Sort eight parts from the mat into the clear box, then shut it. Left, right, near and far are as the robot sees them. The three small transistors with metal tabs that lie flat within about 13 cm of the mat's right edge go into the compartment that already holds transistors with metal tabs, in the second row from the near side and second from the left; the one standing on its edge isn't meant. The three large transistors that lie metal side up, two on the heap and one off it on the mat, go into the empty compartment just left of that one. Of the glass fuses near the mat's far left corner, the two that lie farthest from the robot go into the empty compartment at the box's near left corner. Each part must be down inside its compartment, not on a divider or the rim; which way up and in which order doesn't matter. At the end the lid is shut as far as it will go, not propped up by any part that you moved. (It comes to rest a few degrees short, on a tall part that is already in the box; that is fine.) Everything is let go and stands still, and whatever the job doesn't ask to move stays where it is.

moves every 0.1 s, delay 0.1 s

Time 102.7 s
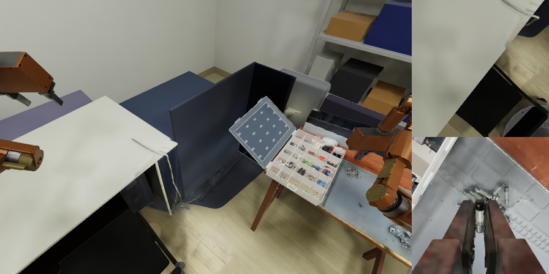C546 R659666378501600502600499499003e620623307 L389584362502594534600498497084e366596328 E500545

R404493513501472499500e476511492
R396496504501470500500e475512491
R393499493500469500500e475512490
R396501483498469500500e477510490
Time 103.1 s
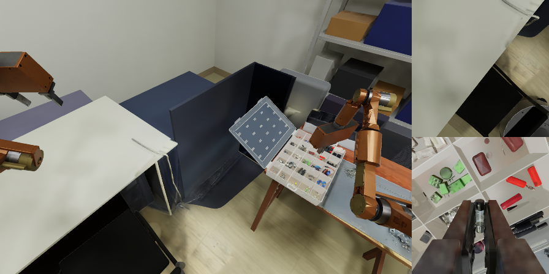C546 R613663382500600505590497544004e609628304 L389584362502594534600498497084e366596328 E500545

R406503475497472500500e480509491
R422505472498476500500e483508491
R443505475498481499500e487506493
R467503483498489499500e493503496
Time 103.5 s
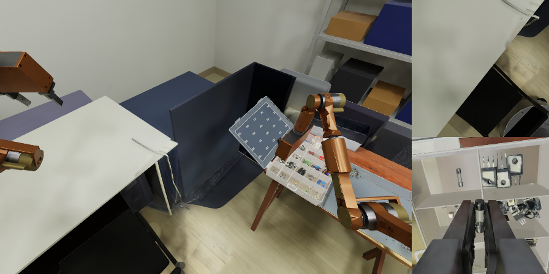C546 R582664374500600502571499571004e603631301 L389584362502594534600498497084e366596328 E500545

R488501493499496500500e498501499
R498501499
hold
hold
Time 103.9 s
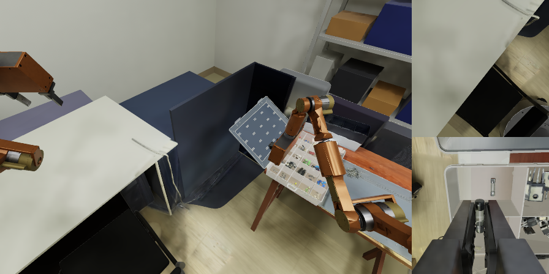C546 R576665370500600500566500575004e601632300 L389584362502594534600498497084e366596328 E500545

hold
R500512500
R501524500500499500500
R501523499
R500518499
R500516499
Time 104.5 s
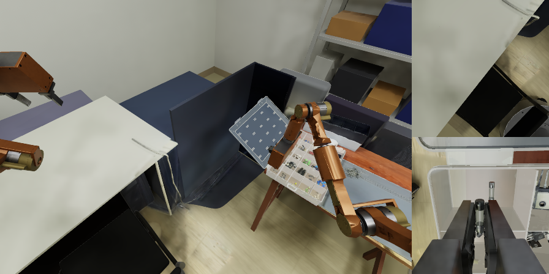C546 R577672371500600501566499575004e602633298 L389584362502594534600498497084e366596328 E500545

R500516499
R500514499
R500512500
R500510500
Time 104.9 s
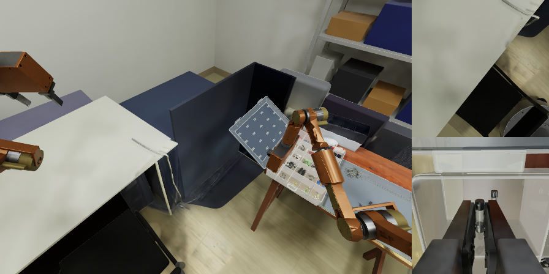C546 R577677371500600501566499576004e602634296 L389584362502594534600498497084e366596328 E500545

R500508499
R499505499500500500507
R500502500500500500507
hold
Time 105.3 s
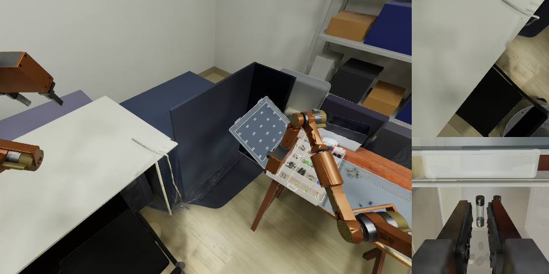C546 R577679371500600501565499576009e602635295 L389584362502594534600498497084e366596328 E500545

hold
hold
hold
R500481500
R499461500
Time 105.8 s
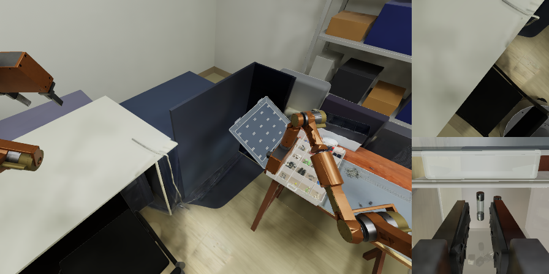C546 R577678370500600500565500576010e601634296 L389584362502594534600498497084e366596328 E500545

R486456495500500500540
R474459490500500500540
R482477493500499500530
R495494498501500500509
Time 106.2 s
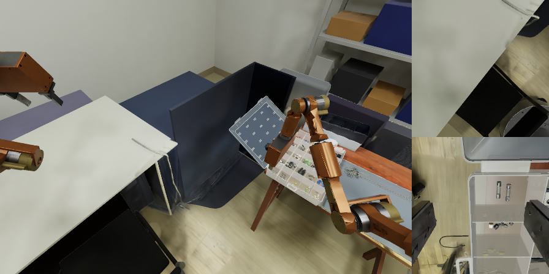C546 R570663368500600500565500576054e598632300 L389584362502594534600498497084e366596328 E500545

R500501500
hold
hold
hold
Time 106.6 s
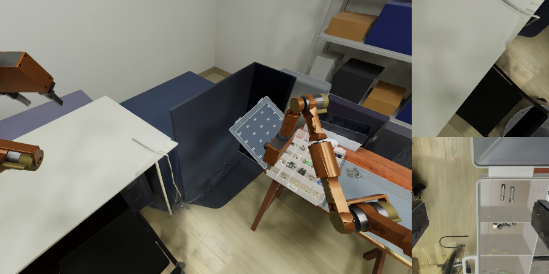C546 R570662368500600501565500576059e597632298 L389584362502594534600498497084e366596328 E500545

R495500501507502498500
R488499503514504495500
R484499504517504494500
R484499506518504494500
R484500507517505494500
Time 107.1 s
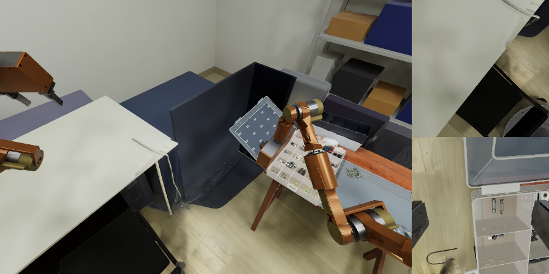C546 R565661370509597524569477568059e594636293 L389584362502594534600498497084e366596328 E500545

R483499507517505494500
R483499508517504494500
R483499508517504494500
R484499509517504494500
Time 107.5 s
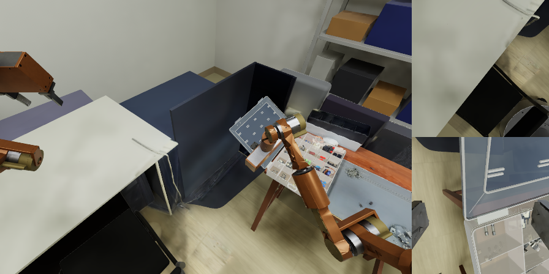C546 R558660374520586546571454554059e591640286 L389584362502594534600498497084e366596328 E500545

R484499510518504494500
R483499510517504494500
R483499510517504494500
R484498511517505494500e496499502
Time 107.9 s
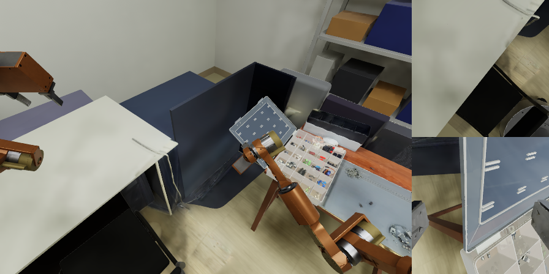C546 R551659379531569565569436534059e588641282 L389584362503594534600498497084e366596328 E500545

R484498512517505494500e495497506
R484497514518504493500
R484497513517504493500
R494504517509502496500
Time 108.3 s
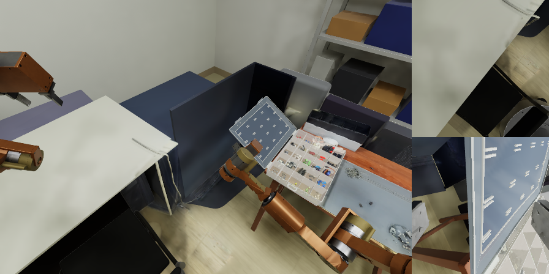C546 R546659383541550576565425514059e585641283 L389584362502594534600498497084e366596328 E500545

R505510522
R512511521
R513509518e511497512
R510498507507502505490e515502503
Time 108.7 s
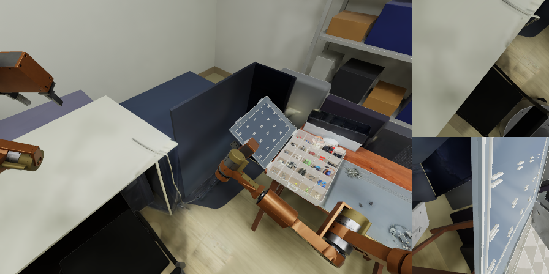C546 R547662391542546578563423510059e585640285 L389584362502594534600498497084e366596328 E500545

R508487498515503509490
R509484493516503510500
R510485491515503510500
R511485491515504510483
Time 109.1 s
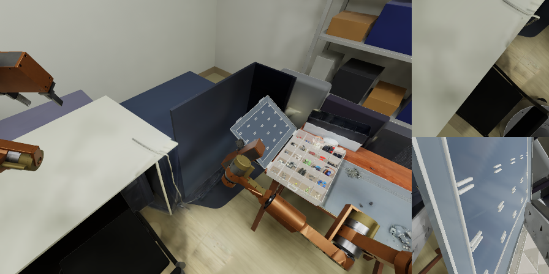C546 R551656391540533585574434491050e591642282 L389584362502594534600498497084e366596328 E500545

R511486490515505510483
R512487489515505511494
R513488489515505511500
R514490488514506511500
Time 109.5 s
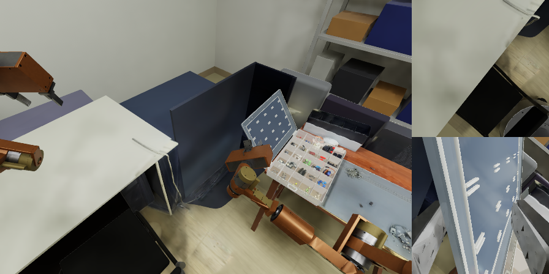C546 R556650386543520588582451471035e596645277 L389584362502594534600498497084e366596328 E500545

R514491487514506511500
R515492487514505512500e511504493
R515493487513504513500e513504493
R516495487513505513500
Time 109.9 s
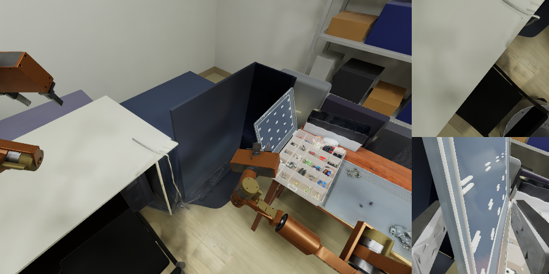C546 R562647381547510588587475457035e599647273 L389584362502594534600498497084e366596328 E500545

R517496487512505513500
R517498486512504513500
R517499486512504514500
R516501486512505514500
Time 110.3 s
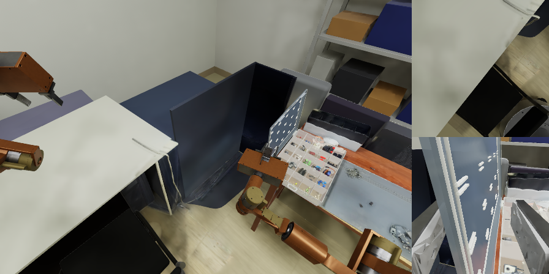C546 R569645375551504586586502449035e603649268 L389584362502594534600498497084e366596328 E500545

R516502486512505514500
R517502485511504514511
R518501485510504515511
R518499485509506515500
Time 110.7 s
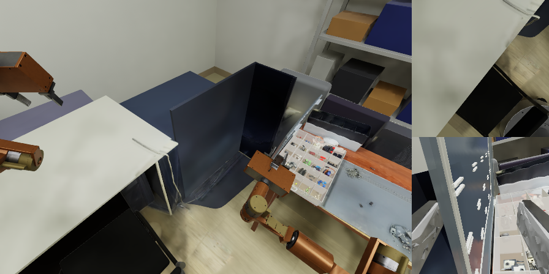C546 R576646369556501583579529446045e605650263 L389584362502594534600498497084e366596328 E500545

R518499485509508515500
R519501484508508515500
R519503483507507515500
R519505483507507516500
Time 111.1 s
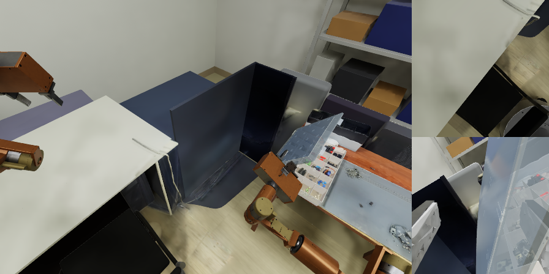C546 R584646362565505576563553443045e606651259 L389584362502594534600498497084e366596328 E500545

R520507483507507517500
R520509484507507517500
R520511483506506517500
R520514484505506517500
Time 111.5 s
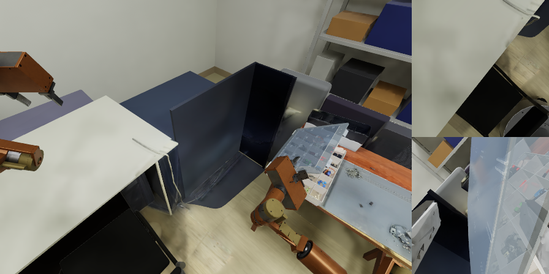C546 R591649356569513571544570444045e607652254 L389584362502594534600498497084e366596328 E500545

R519516484505505517500
R518518484505505517500
R518520484505505518500
R515518488504503515500
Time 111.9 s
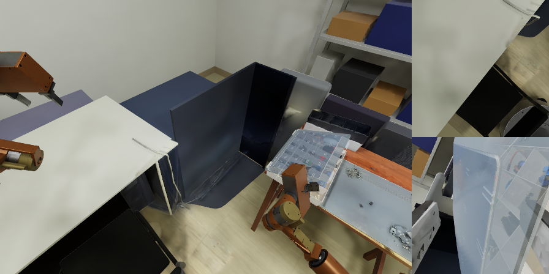C546 R599656349570526567519583448045e610652246 L389584362502594534600498497084e366596328 E500545

R512515491503502511500
R507511494503502511500
R504508496502501512500
R503506496502501512500
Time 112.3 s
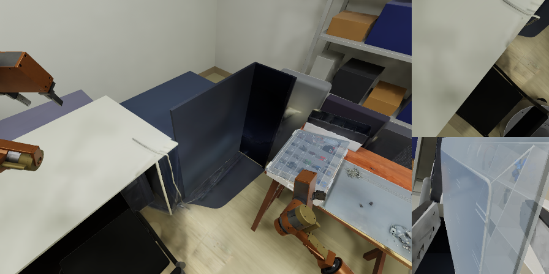C546 R603662346565537566499588453045e614652239 L389584362502594534600498497084e366596328 E500545

R504506496503502512500
R503507497502501507500
R502508497
R495505491
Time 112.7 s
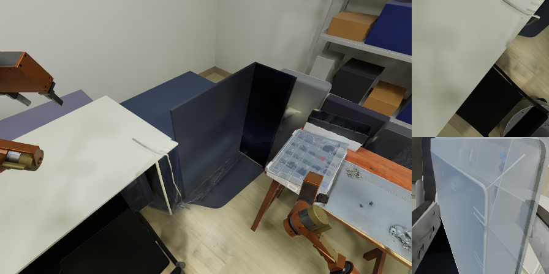C546 R604664344562541567488589456045e615652236 L389584362502594534600498497084e366596328 E500545

R488502486
R483497482
R484494481
R489495487e487500487
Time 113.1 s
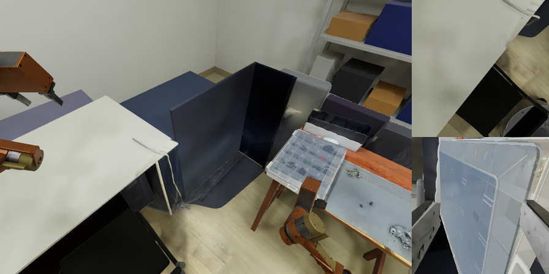C546 R599663338562541567489589456045e612652232 L389584362502594534600498497084e366596328 E500545

R487485486e484500489
R482473481
R488482488
R496496497
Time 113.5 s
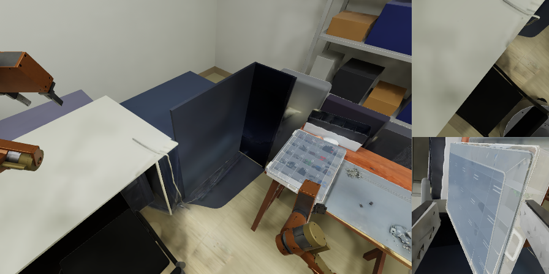C546 R593655332561541567489589456045e607652228 L389584362502594534600498497084e366596328 E500545

R500500500
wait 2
R502500500e499500501
R508499503499502500500e498500503
R517498507498505499500e496500507
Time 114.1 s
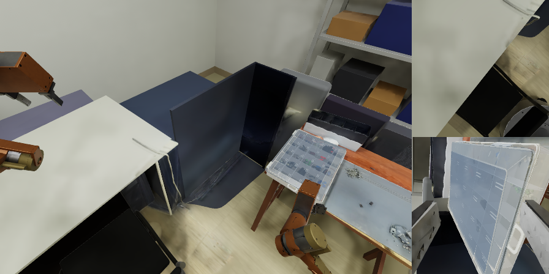C546 R595656332563541566489589455045e606652229 L389584362502594534600498497084e366596328 E500545

R526496509497507499500e495501510
R533495511496508500500e495500513
R540495511495510501500e495500516
R546494510494512501500e493500519
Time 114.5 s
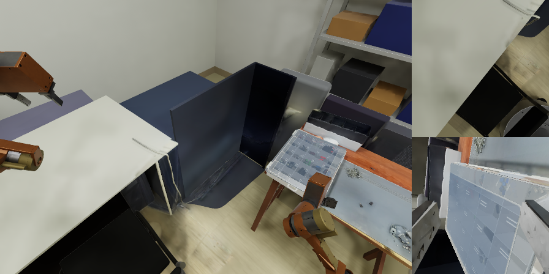C546 R608654336570545555484586451045e604652234 L389584362502594534600498497084e366596328 E500545

R550494508493513502500e492500521
R554495506492513504500e493499523
R556496502491513506500e493498525
R556497498491514507500e493497527
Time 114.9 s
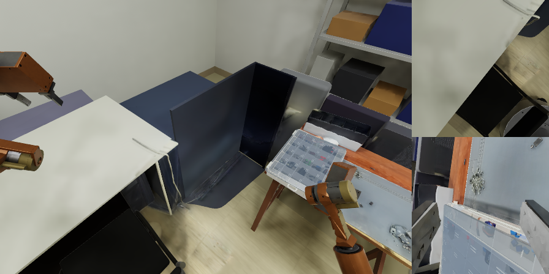C546 R628652338576553538472579446045e602652242 L389584362502594534600498497084e366596328 E500545

R555500493492514509500e493496528
R553502489492513511500e494496528
R550505485492512513500e494495529
R545507482493511514500e494494529
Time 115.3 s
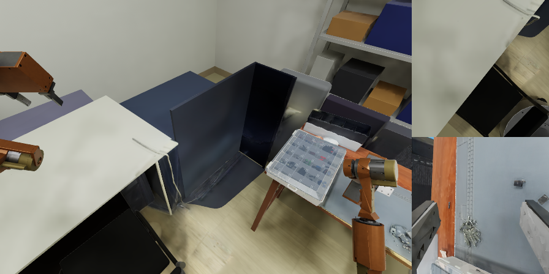C546 R652653334573567515451566444045e599650253 L389584362502594534600498497084e366596328 E500545

R540510478493511516500e495493529
R534513476494510517500e496492529
R528515476496508518500e497492527
R522517475498507518500e497492526
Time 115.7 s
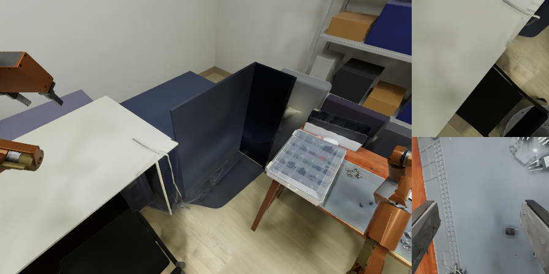C546 R669658323553585497427544447045e597647266 L389584362502594534600498497084e366596328 E500545

R517518476499506518500e498491524
R511519477500505518500e499491524
R506519478501504517500e499491522
R502518480502504516500e500492520
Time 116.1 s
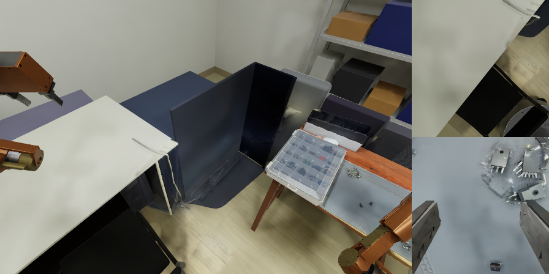C546 R675666313529595494415523453045e597643276 L389584362502594534600498497084e366596328 E500545

R498517483503503515500e501492518
R496515485503503514500e501493516
R495514488503502512500e501494514
R495512491503501509500e500495511
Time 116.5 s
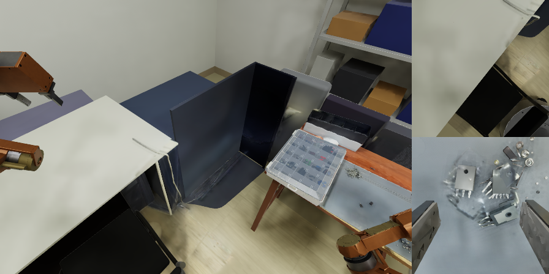C546 R673673306509600497410507457045e597640283 L389584362502594534600498497084e366596328 E500545

R495509492503501507500e500496508
R495506494502501506500e500497506
R497504497501501503500e501498504
Re500499501
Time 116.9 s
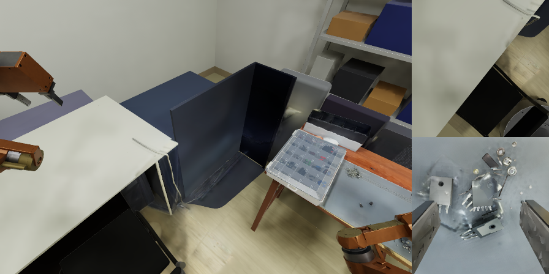C546 R671675304501600500409501458045e597639285 L389584362502594534600498497084e366596328 E500545

hold
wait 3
R507506503
R513511507500500501500
R513513506
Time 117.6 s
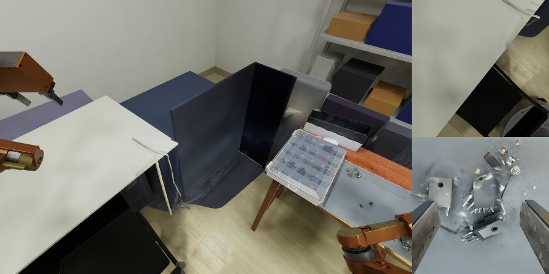C546 R674678305500600500409500458045e598639286 L389584362502594534600498497084e366596328 E500545

R510514504
R506511503e505504493
R502507502e504504492
R501504500
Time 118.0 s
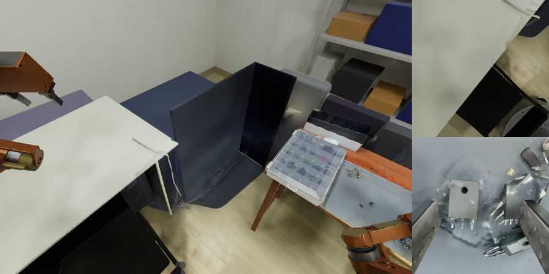C546 R676682307500600501409500458045e601639285 L389584362502594534600498497084e366596328 E500545

R501503501
R502503503
R502502505
R504501507
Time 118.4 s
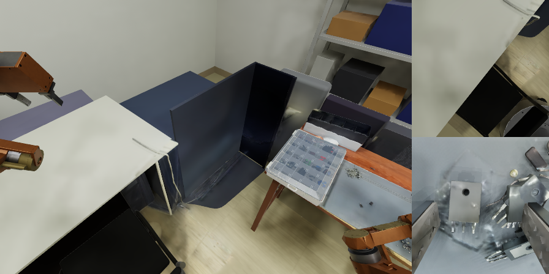C546 R676683307499600500409499458046e602639285 L389584362503594534600498497084e366596328 E500545

R505501509
R504497506
R503493503
R497478498
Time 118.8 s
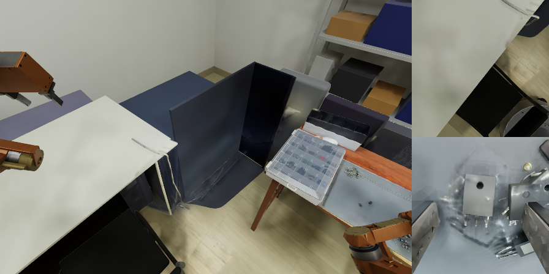C546 R678682309500600500409500458046e603639286 L389584362502594534600498497084e366596328 E500545

R491465493e506501499
R488459490e508502498
R487458488
R493475493
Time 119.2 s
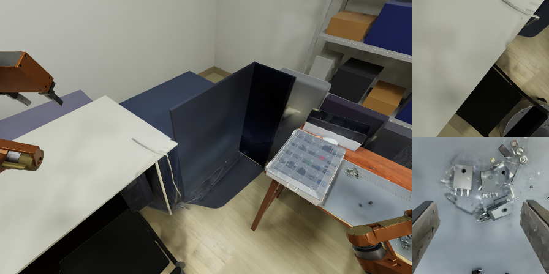C546 R674668307499600501409500458046e605638287 L389584362502594534600498497084e366596328 E500545

R499493498
hold
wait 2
R505515502
R509529504
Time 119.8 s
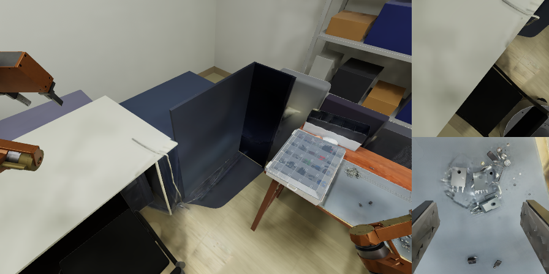C546 R674665306500600501409501458046e606638287 L389584362502594534600498497084e366596328 E500545

R509529504
R509528503
R509530503e500506489
R506524502e500505490
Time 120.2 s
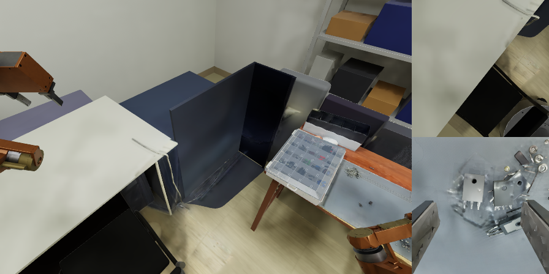C546 R677676307500600501409500458046e605639285 L389584362502594534600498497084e366596328 E500545

R503516500
R501510501
R501506501
R500503503
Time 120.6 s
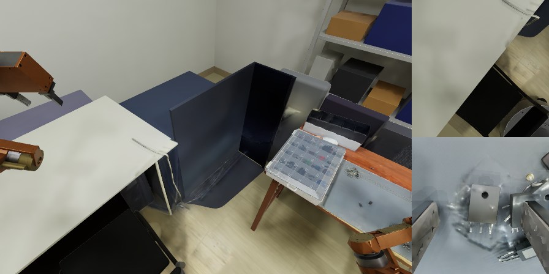C546 R679682308500600501409500458046e605640283 L389584362502594534600498497084e366596328 E500545

R499502506
R498502508
R498502510
R499498507
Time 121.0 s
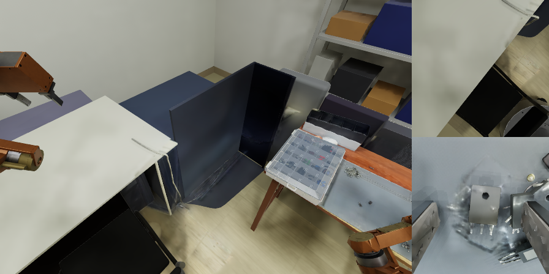C546 R679682308500600499409500458046e605640283 L389584362503594534600498497084e366596328 E500545

R499493505
R495478499
R490466493
R488460489
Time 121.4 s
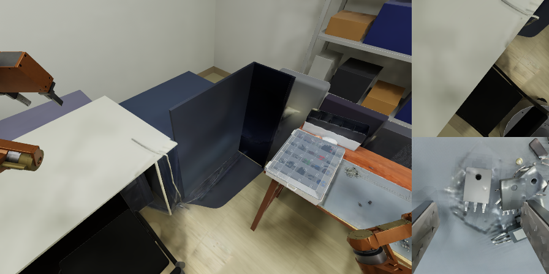C546 R676677309499600500409499458046e605640285 L389584362502594534600498497084e366596328 E500545

R487457487e511502497
R492475493e509503495
R499494498
hold
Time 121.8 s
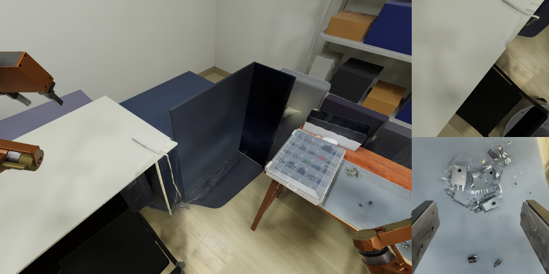C546 R673663306500600501409500458046e608640284 L389584362502594534600498497084e366596328 E500545

hold
hold
hold
hold
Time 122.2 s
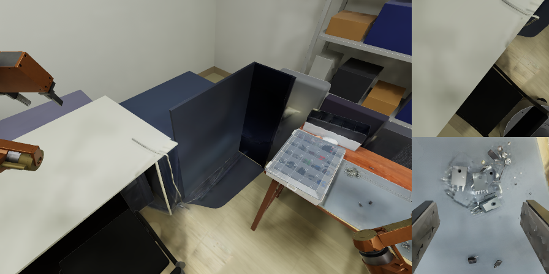C546 R673663306500600501409500458046e608640284 L389584362502594534600498497084e366596328 E500545

hold
hold
hold
hold
